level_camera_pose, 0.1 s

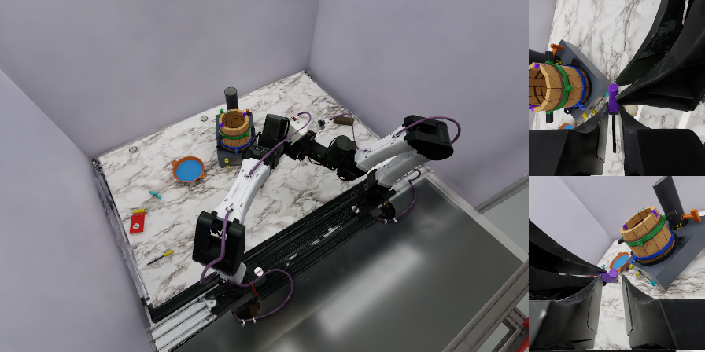R 65 722 586, -86 -20 47, 28 58 76, 29. L 33 719 568, 25 61 75, 73 39 -56, 14. Camera 940, 0 85 53, 100 0 0
R516680397414480547528558576029 L508680392525561575573539444014

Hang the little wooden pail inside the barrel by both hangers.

R514681397414481547528558576027 L508680392525561575573539444000
